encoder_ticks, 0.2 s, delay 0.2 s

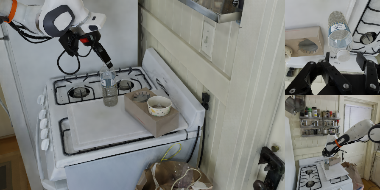R joints 12 15 -7 -108 -8 148 20, 721 56 238, 44 -6 -90, 16 99 1, 62. Camera 202 -880 779, 50 67 -55, 81 -59 1
2189,2217,1964,818,1956,3733,2280,62

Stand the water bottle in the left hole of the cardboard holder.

2187,2211,1967,815,1958,3729,2271,62
